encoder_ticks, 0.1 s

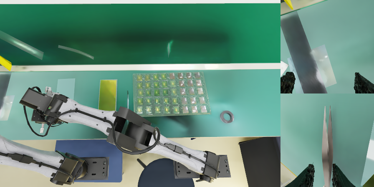R joints 69 158 140 -36 -13 73, 193 401 19, -1 62 -78, 0 -78 -62, 23. L joints 63 121 112 -77 28 82, 255 572 150, 43 -16 -89, -35 -94 0, 71. Camera 25 11 722, 36 -1 -93, -2 -100 1
2838,3842,3640,1641,1900,2882,23,2770,3426,3321,1168,2362,2986,71

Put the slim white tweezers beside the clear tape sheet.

2835,3803,3598,1630,1899,2880,24,2770,3426,3321,1168,2361,2986,72
